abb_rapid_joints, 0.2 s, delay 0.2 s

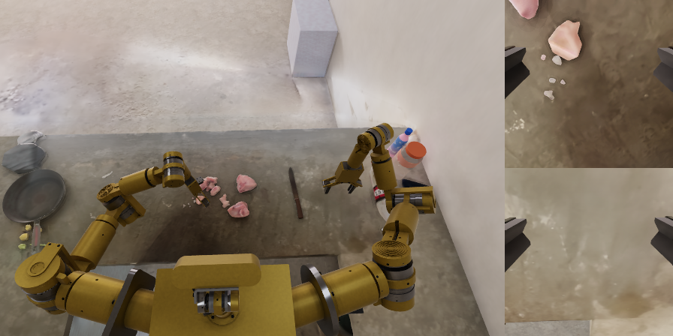R joints -48 41 85 -99 57 136 29, 423 -466 122, -2 -1 -100, -2 -100 1, 91. L joints 18 85 -26 -82 -64 106 -33, 427 145 95, 7 -9 -99, -76 -65 1, 91. Camera -106 -49 1265, 50 -3 -86, -4 -100 2
T_ROB_R: MoveAbsJ [-48.0,40.8,85.2,-98.9,56.5,135.7,29.3], vmax, fine, tool0;
T_ROB_R: g_MoveTo 91.0;
T_ROB_L: MoveAbsJ [17.7,84.7,-26.4,-81.6,-64.1,106.1,-32.8], vmax, fine, tool0;
T_ROB_L: g_MoveTo 91.0;

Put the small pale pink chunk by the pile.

T_ROB_L: MoveAbsJ [17.5,85.1,-25.8,-79.8,-64.0,105.6,-32.1], vmax, fine, tool0;
T_ROB_L: g_MoveTo 87.0;
